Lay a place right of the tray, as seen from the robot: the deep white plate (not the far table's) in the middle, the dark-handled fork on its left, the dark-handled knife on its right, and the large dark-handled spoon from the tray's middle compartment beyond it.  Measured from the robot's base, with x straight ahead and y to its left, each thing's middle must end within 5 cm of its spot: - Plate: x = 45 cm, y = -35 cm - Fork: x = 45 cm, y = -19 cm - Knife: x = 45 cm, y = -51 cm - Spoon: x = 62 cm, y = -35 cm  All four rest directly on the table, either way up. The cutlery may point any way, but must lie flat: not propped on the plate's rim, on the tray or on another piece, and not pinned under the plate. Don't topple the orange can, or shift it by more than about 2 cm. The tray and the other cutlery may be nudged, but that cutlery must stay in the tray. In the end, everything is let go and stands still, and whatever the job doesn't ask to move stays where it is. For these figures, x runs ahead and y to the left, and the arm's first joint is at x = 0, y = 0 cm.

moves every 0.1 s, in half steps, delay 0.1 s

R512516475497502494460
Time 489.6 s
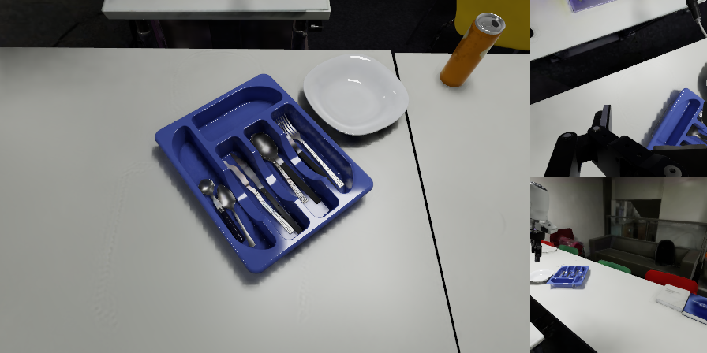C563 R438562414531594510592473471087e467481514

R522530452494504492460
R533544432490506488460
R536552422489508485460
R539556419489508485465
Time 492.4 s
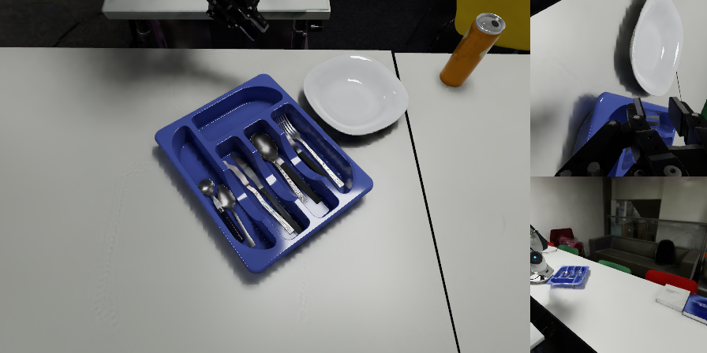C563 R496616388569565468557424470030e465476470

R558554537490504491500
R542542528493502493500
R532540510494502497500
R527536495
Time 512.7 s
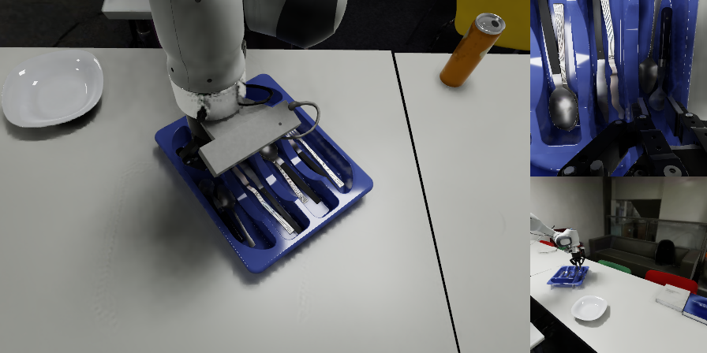C563 R481627317497600493421494440022e506511426

R545512495507502504500
R538516497509504502500
R533514500509504502500
R521510503509504502500
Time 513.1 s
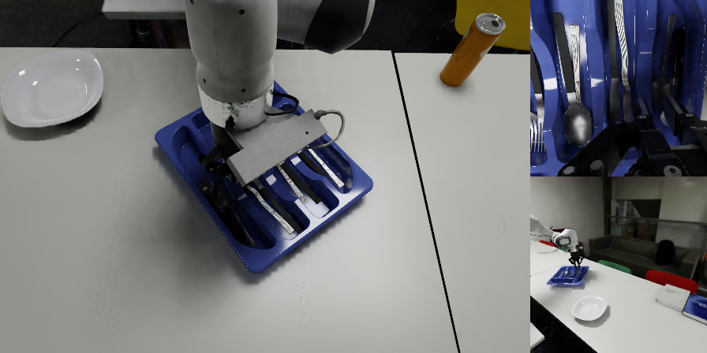C563 R488628314497600493421493439022e509513425

R520506505509502502500
R517504505509502502500
R520504505507502501500
R521506506507504501500
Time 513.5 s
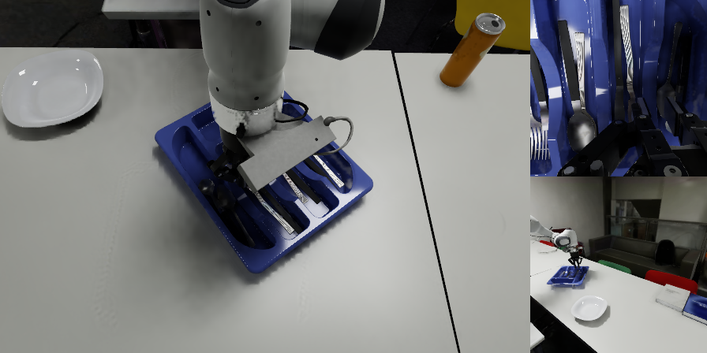C563 R491630313496600494421493439022e509515425

R517506508507504501500
R516504506507504501500
R516504506507504501500
R512502508507502501500
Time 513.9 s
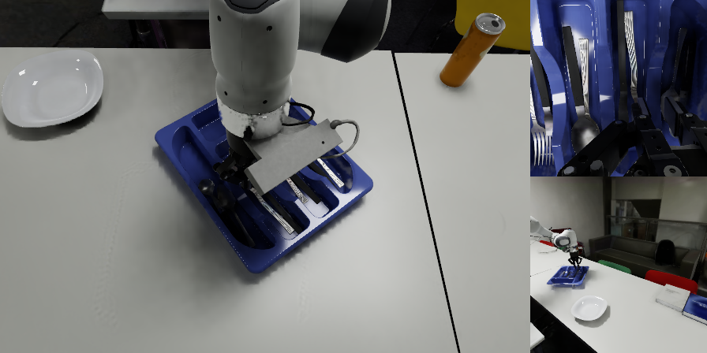C563 R493630313496600494421493440022e510516424

R510502509507502501500
R506502511507502501500
R506500511507504501500
R506500511507504501500
R506500511507504501500
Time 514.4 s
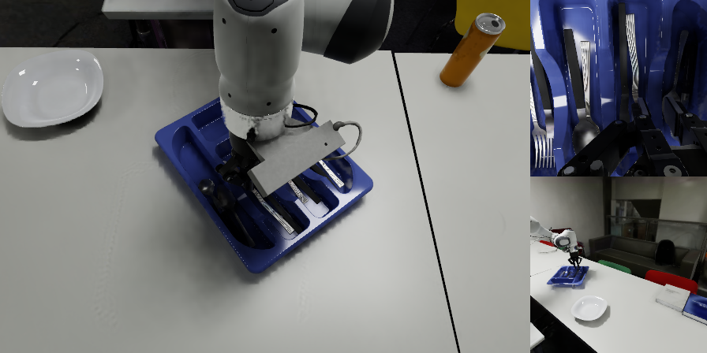C563 R493631313496600494421493440022e510517424

R503500508507502501500
R500500506
hold
R496498502
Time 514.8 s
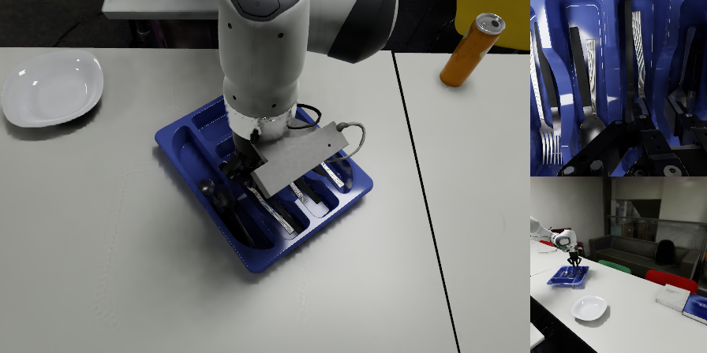C563 R495631314496600497420495440022e510517424

R496498499
R496498499
R496498499
hold
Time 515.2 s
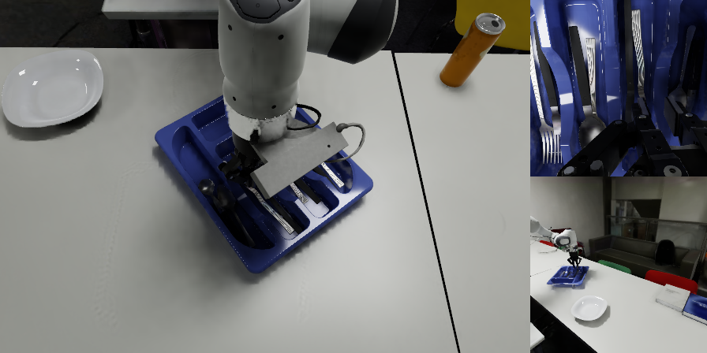C563 R494631314496600497420495441022e510517424

hold
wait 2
R494518495492500512500
R488534489485500522500
R487552485476500532500
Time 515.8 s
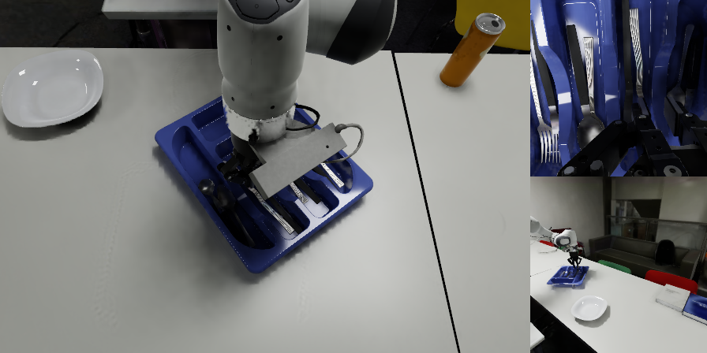C563 R493631314494600497420494441022e511518424

R488562486472500537500
R490548493477500528500
R490540496482500519500
R486530495486502512500
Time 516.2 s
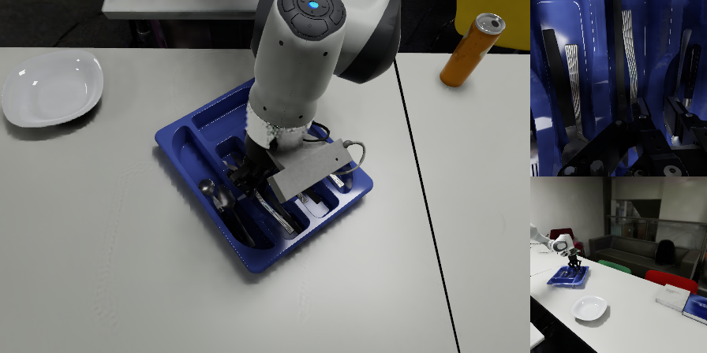C563 R493640312481597488422477442022e518524425

R483524495490502507500
R486520495490502505500
R491516495492500503500
R497512494492500500500
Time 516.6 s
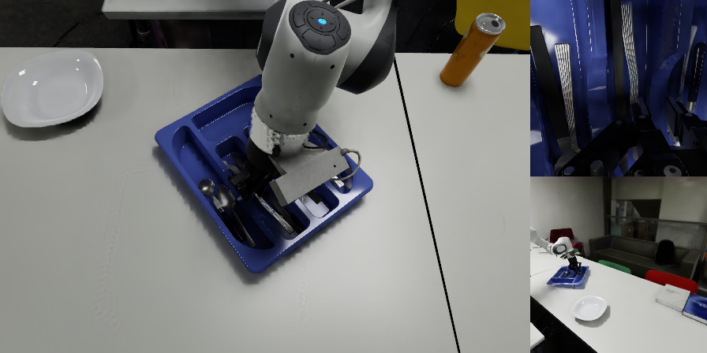C563 R491644312476596486423473442022e520528425

R501512496493500499500
R504514496493500499500
R504516496493500499500
R505520494491500498500
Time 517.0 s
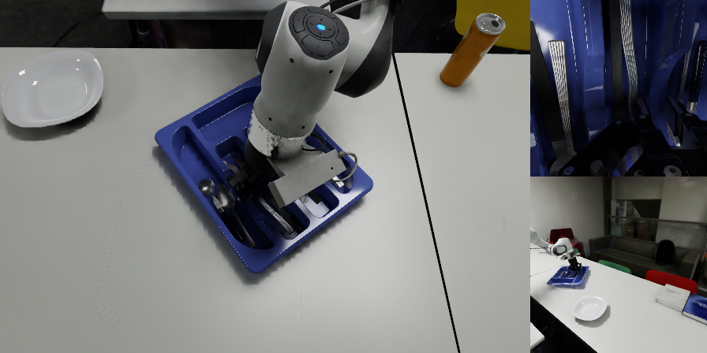C563 R491646312475596486423472442022e520529425

R507518493493500496500
R507514493493502496500
R507508493493502496500
R507508493493502496500
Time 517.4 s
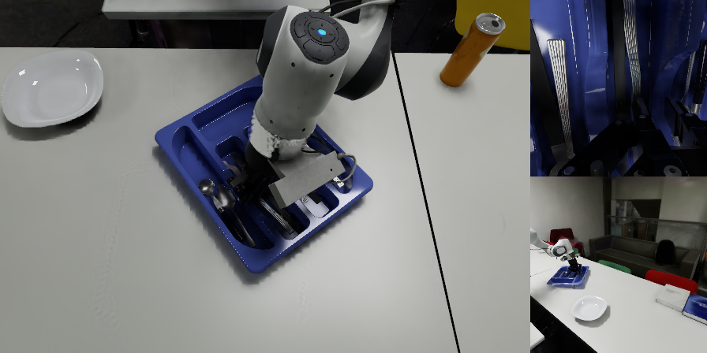C563 R490647312474596486424471442022e521530425

R507508493493500496500
R507508493493500496500
R505508494494500495500
R504508498
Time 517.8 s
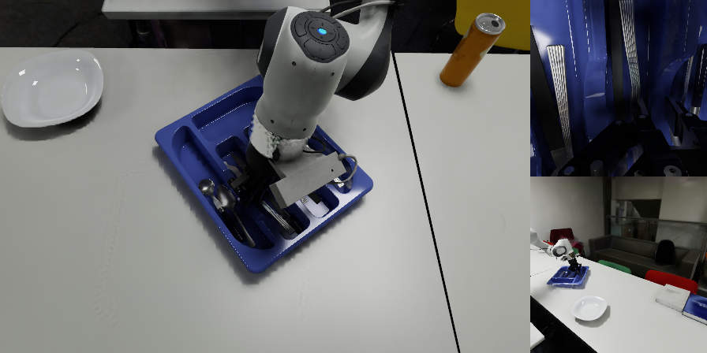C563 R491647311475595484424470443022e520530425

R503508503
R503506506
R503506506
R503506506
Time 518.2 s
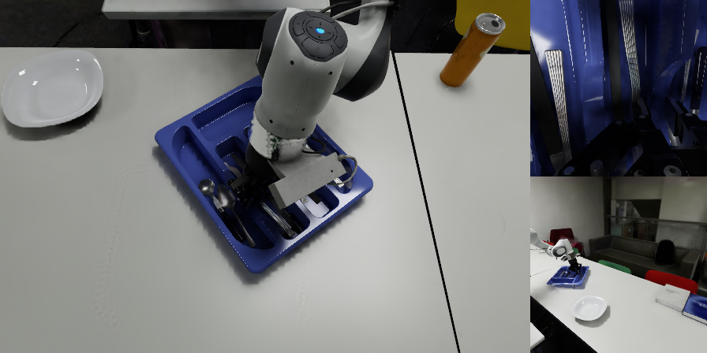C563 R491647311475595483423470444022e520530425

R503508506501500499495
R503510506501500499495
R503512506501500499489
R500512506501500499492
R500512506501500499486
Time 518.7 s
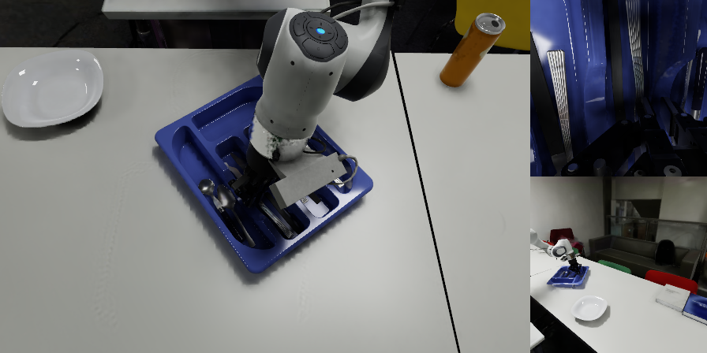C563 R491648311476595483423470443011e520530425

R499512504500500500492
R497512503500500500494
R494508503
R494498503
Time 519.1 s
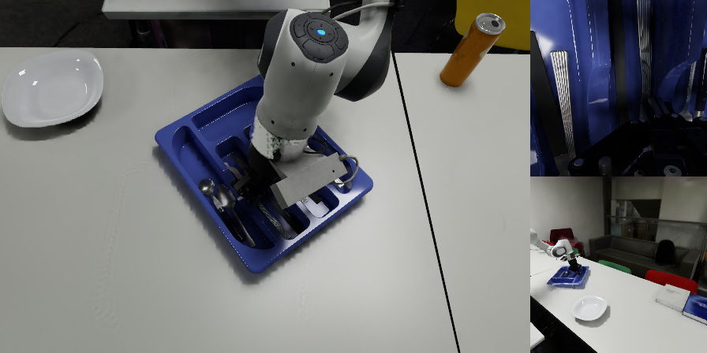C563 R492648311476596483423470443000e520530425

R494486503
R496476504
R496464504
R505466510507500490515
R516468518515500478515
R524474527523500469512
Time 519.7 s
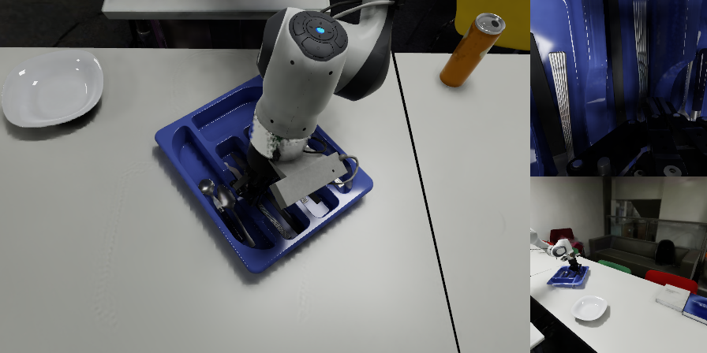C563 R492648311476596483423470444004e520530425

R529478527526498466500
R526478522521496471500
R526482519519496474500
R526490519516496477500
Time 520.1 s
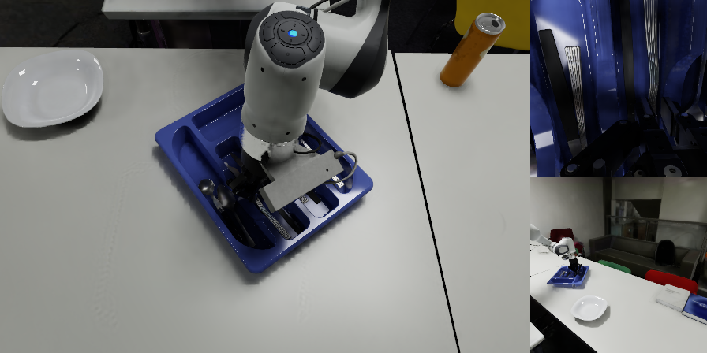C563 R494647313488599492419486443016e514526422

R526496519516496477500
R520494516513494482500
R516492512509494487500
R512490511508494491500
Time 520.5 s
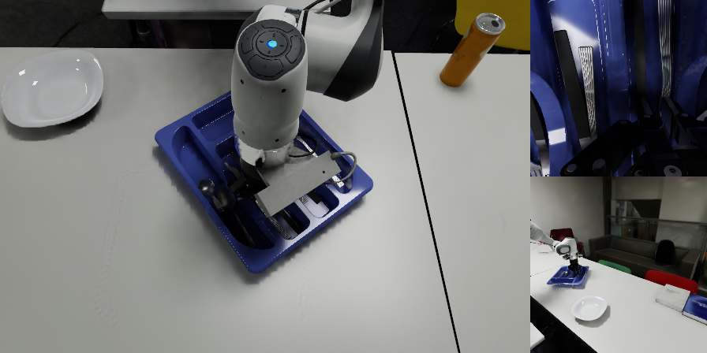C563 R496648314496600497418495443016e511526420

R512492511507496493500
R512492511505496494500
R509490511505496494500
R507490510505496494500
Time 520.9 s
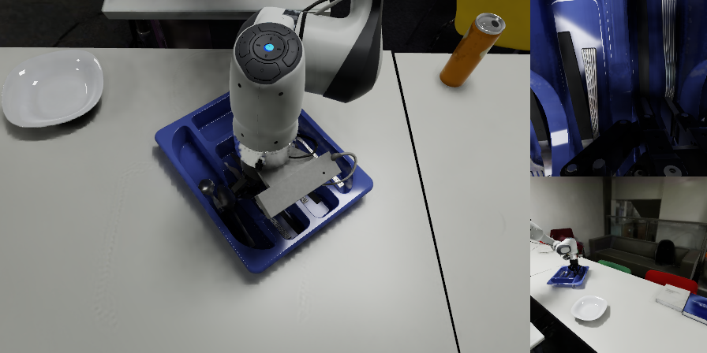C563 R497649315497600498418497443016e510526419

R507490510505496494500
R506490511505496494500
R506490511505496494500
R505490510504496496500
R503490506
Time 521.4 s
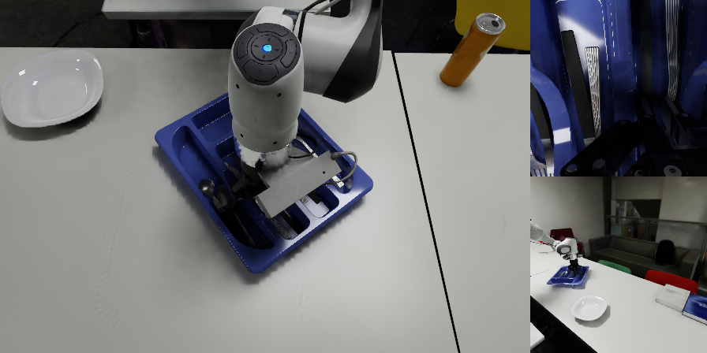C563 R497649315499600499418498442016e510525419

R502492504
R500494503
hold
hold
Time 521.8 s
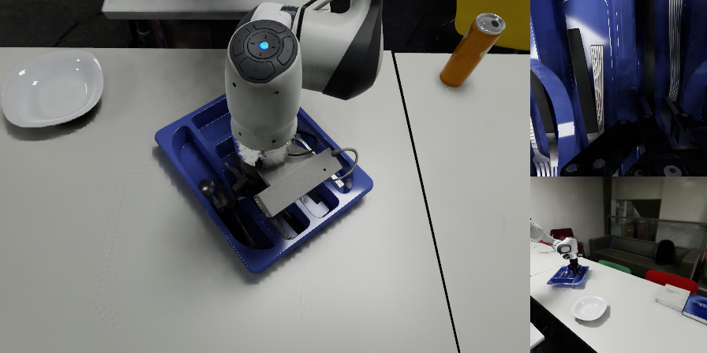C563 R498647315500600500419500441016e509525419

R497502503
R497502503
R497502503
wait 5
R503500500
R504502501
R504504501
R503506500
R500508500
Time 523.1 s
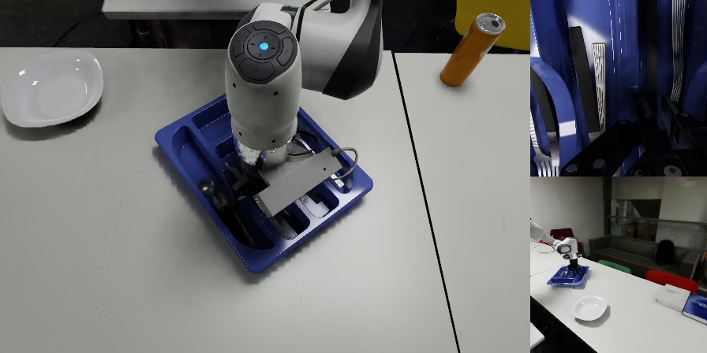C563 R498648316500600500419500441016e509525419

R499510499
R497512497
R497512494
R497514494
R497516494
R497516494
R497516494
R497516494
R497516494
R497514494
R497514494
R497514494
R497514494
R495510493
R494504492
R493504490
R490504491
R490506491
R490506491
R491508489
R493510490
R494512492
R494514492
R495514493
R495514493
R495514493
R495514493
R495514493
R495514493
R495514493
R495514493
R495514493
R495514493
R494508492
R490502491
R488504489
R488504489
R488504489
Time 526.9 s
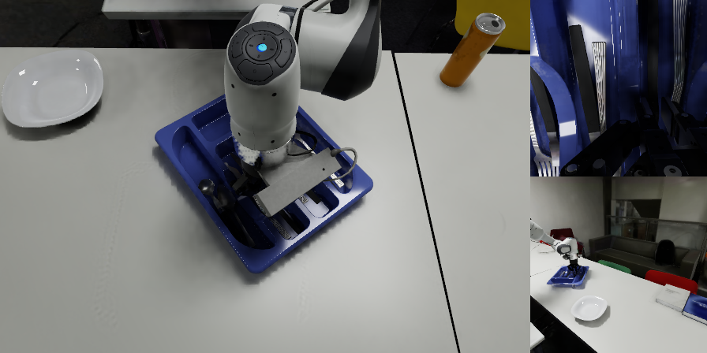C563 R498648317501600501419501442016e509525419

R491504489
R494504489
R498504490
R501508493
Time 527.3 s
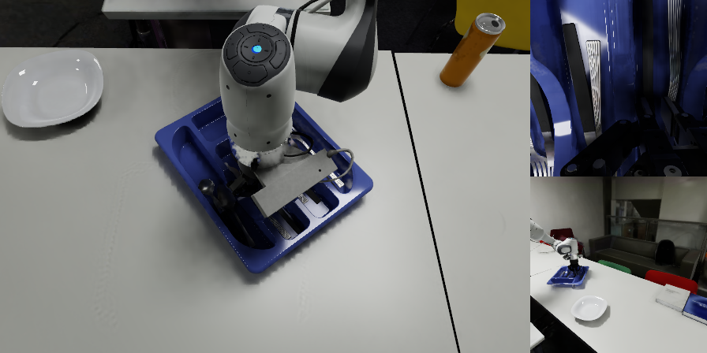C563 R496649316501600500419501442016e509525419

R503510494
R503510497
R504512498
R504512498
R504512498
R504512498
R504512498
R503512500
R503512500
R503512500
R503512500
R501506499
R501498499
R501496499
R501492499
R503492500
R504494501
R506494503
R507496504
R507496504
R507498504
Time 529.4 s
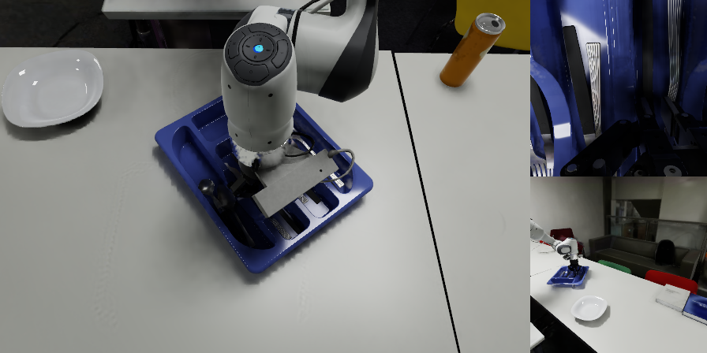C563 R497649316501600500419500442016e509525419

R504498504
R503498503
R500496503
R500496503
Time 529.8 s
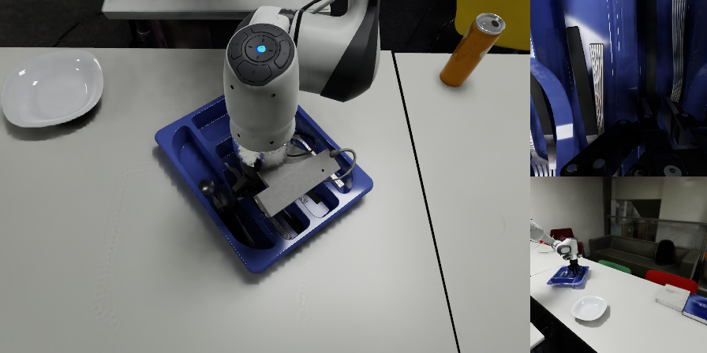C563 R498649316501600500419500441016e509525419

R500496503
R500496503
R500496503
R500496503
R497496503
R497498503
R494498503
R494498503
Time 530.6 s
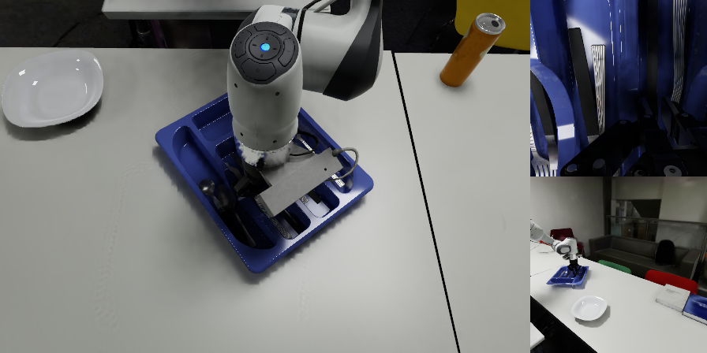C563 R498649316500600499419500441016e510525419

R496498502
hold
hold
hold
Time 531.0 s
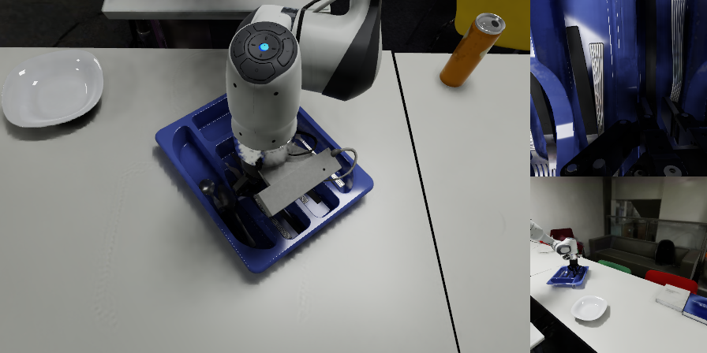C563 R497649316500600499419500441016e510525419

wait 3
R503502500
R503506500
R501508499
R501510499
R501512499
R501512499
R501512499
R501512499
R503512497
R503510497
R503510497
R503510497
R503510497
R503510497
R503510497501498499485
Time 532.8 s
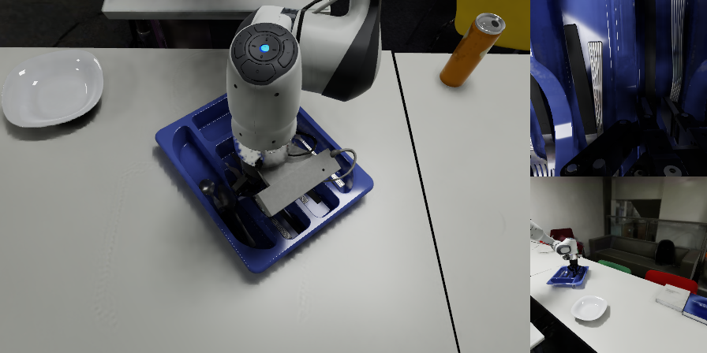C563 R497649316499600500419499442016e510525419

R503510497501498499485
R501508496501498499488
R500508497500498500490
R500508497500498500490
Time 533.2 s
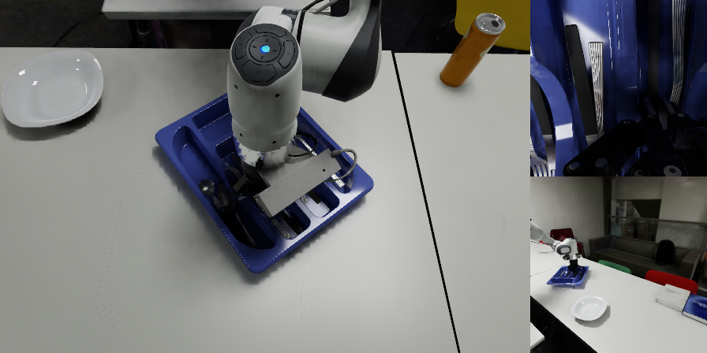C563 R497649316499600500419499441010e510525419

R500508497500498500490
R500508497
R500508497
R500508497
R500508497
R500508497
R500508497
R500508497
R500508497
R500508497
R500508497
R500508497
R500508497
R501498499
R501488501
R501474501
R501460501
R501436501
R501414501
R503392503
R502380507
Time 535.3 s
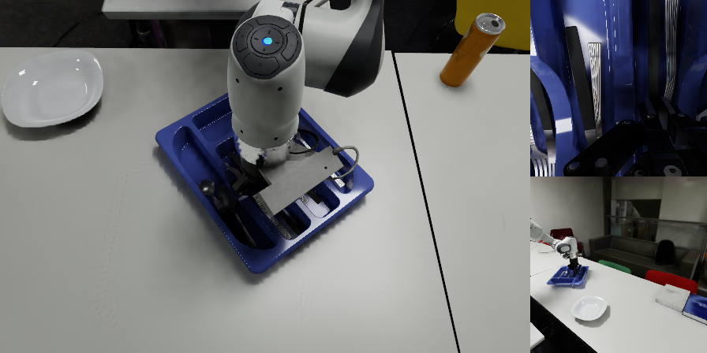C563 R497645315498600499420498441010e509523420

R503404511
R502434515
R499462521
R495478523
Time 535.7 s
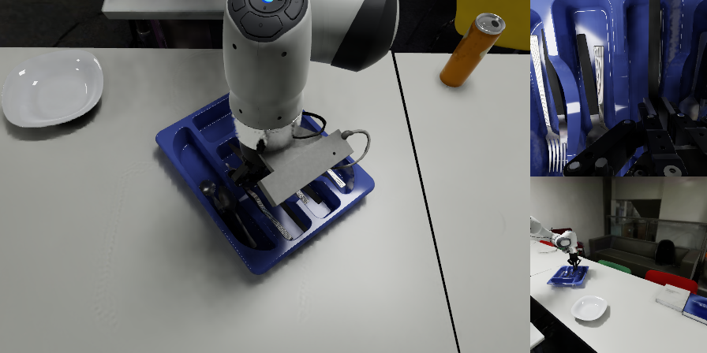C563 R498634313500600498420499440010e508518422

R495482523
R498480517
R500480511
R502484507
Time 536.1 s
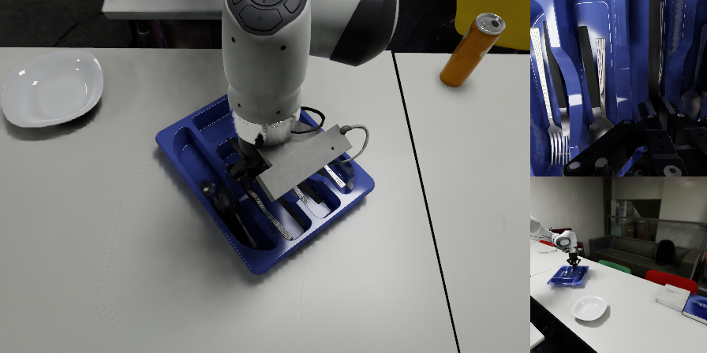C563 R497633316499600500420499441010e508516423

R500492503
hold
R500504497
R500506497
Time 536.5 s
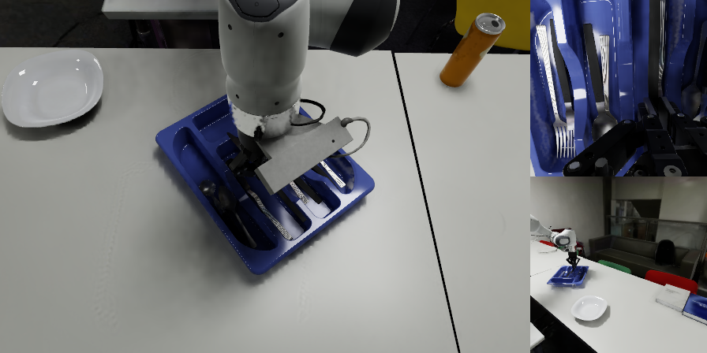C563 R497631317500600500419500441010e508514424

R501504496
R501504496
R500504494
R500504494
R500504494
R500504494
R500504494
R500504494
R500504494
R500502494
R501500493
R500500494
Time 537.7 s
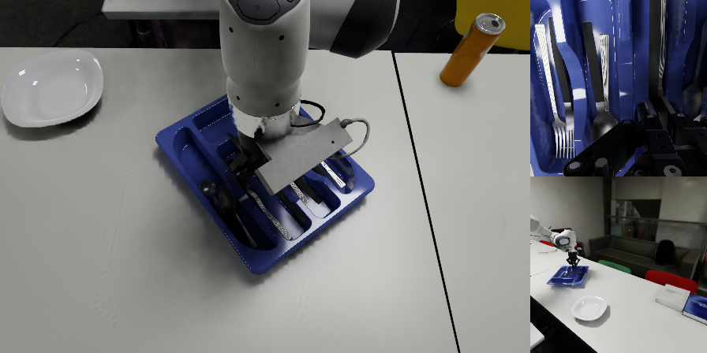C563 R497631317499600500419500441010e508515424

R501500496
hold
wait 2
R469500510501504499491
R441498519501508499491
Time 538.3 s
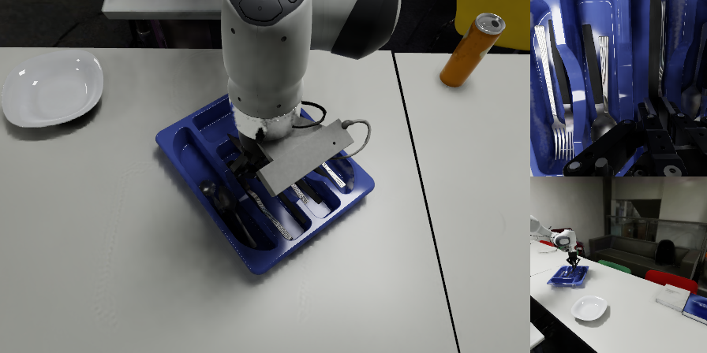C563 R497631316499600500420499441010e508515424

R419498529501512499491
R407496539499512499491
R408492546499512499491
R414488549498510496491
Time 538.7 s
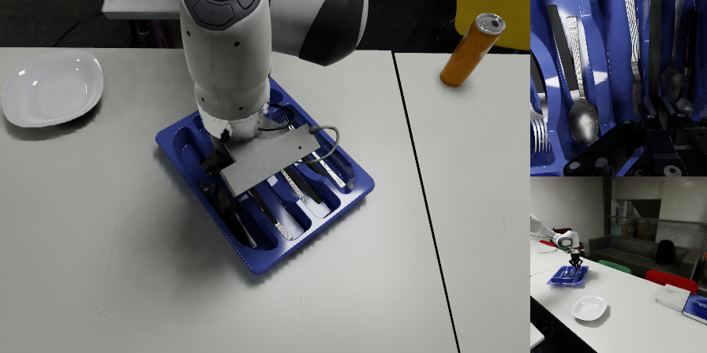C563 R485632318498600501416498446010e505514423

R419486550497508494491
R419486550497508494491
R419486550495508493491
R420486551495508493491
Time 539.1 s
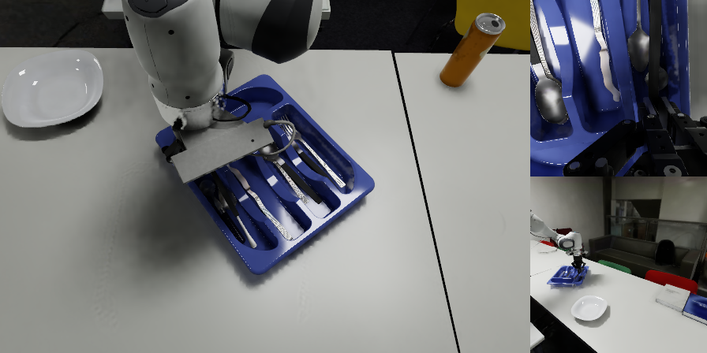C563 R471632323496600502412498452010e502512423

R420486551495508493491
R423486548495510493491
R423486548495510493491
R423488546494510492491
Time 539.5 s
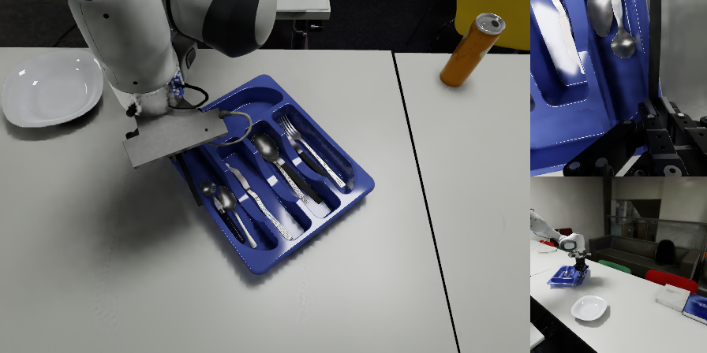C563 R456632328496600502410498457010e498509423

R423488546494508492491
R423488546494508492491
R421488544494510492491
R422488543493510493491
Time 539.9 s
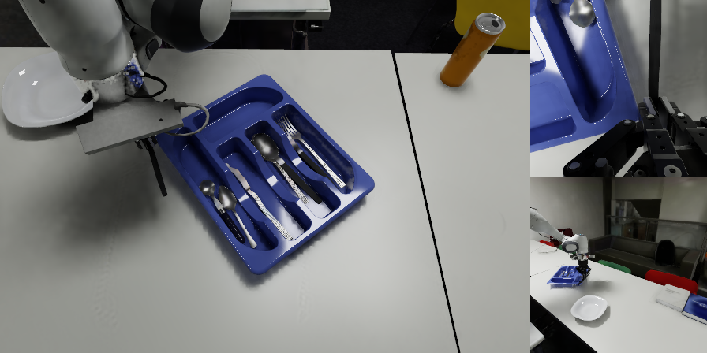C563 R442632333497600503407498463010e493507422

R422488543493510493491
R422488543494510495491
R424488541494508495491
R425488540494508495491
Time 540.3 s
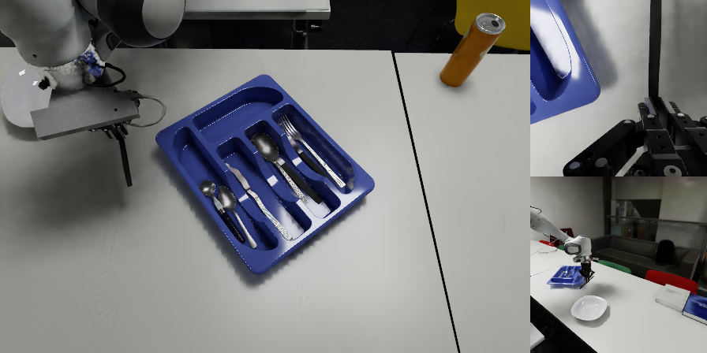C563 R428632338497600503405498469010e488506421

R425488540493510493491
R425488540493510493491
R422488540493510493491
R422488540494508495491
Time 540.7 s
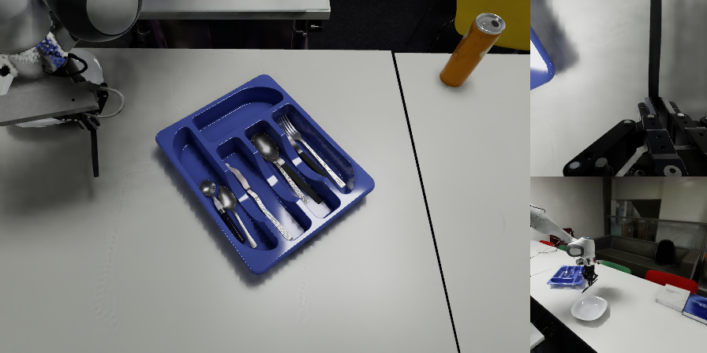C563 R414631343497600503403498476010e482506420

R424490539494508495491
R425490537494510495491
R424490536494510495491
R424490533494510495491
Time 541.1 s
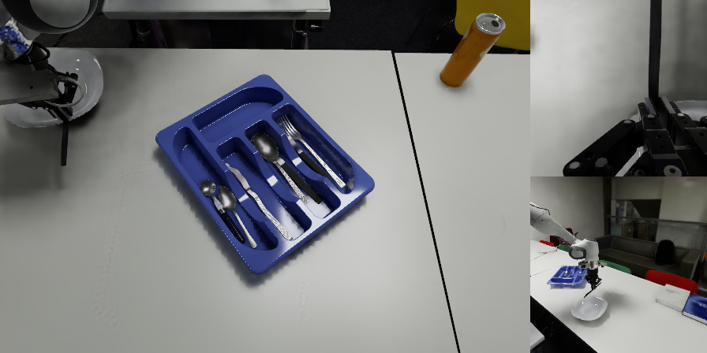C563 R400631349498600503402498482010e476506419

R421492530494508495491
R419494529496508496491
R418496527496508496491
R419498526497508494491
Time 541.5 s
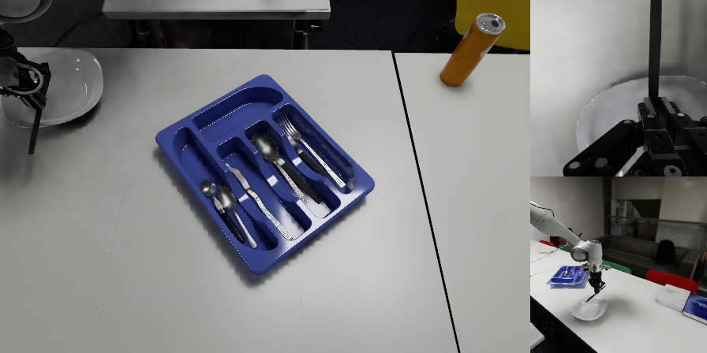C563 R387630355498600501401498488010e469506418

R419498526497508494491
R419500526497508494491
R418500525497508494491
R418500525497508494491
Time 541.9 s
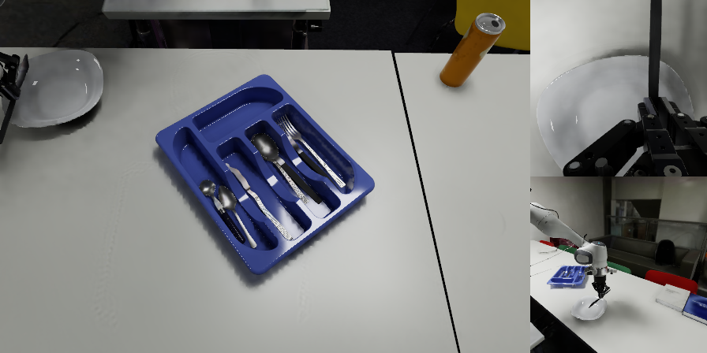C563 R373629360498600501400498495010e462509417

R417500522497508494491
R417502522496506496491
R417502519
R419504518
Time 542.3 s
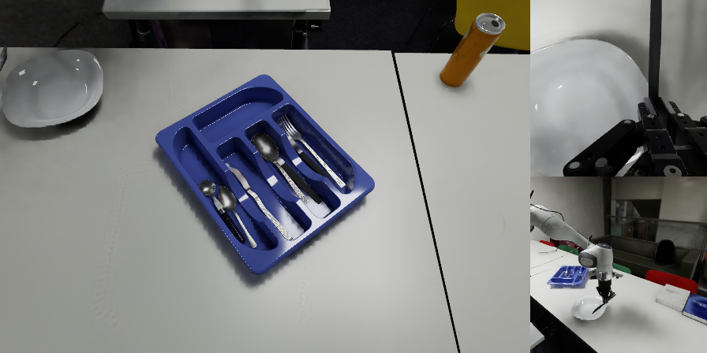C563 R359629365498600502400498501010e455512416

R420514516497496494491
R420524516497496494491
R431530513497496494491
R456552503496496496491
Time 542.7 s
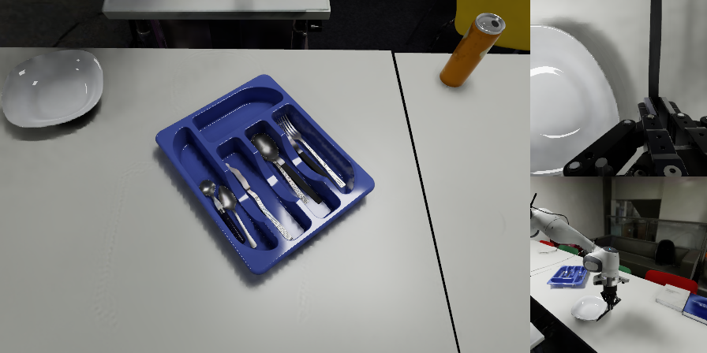C563 R346630370498600502400498502010e446516415

R481564494496496496491
R498568487496494496491
R502562483496494499491
R498550485494494500491
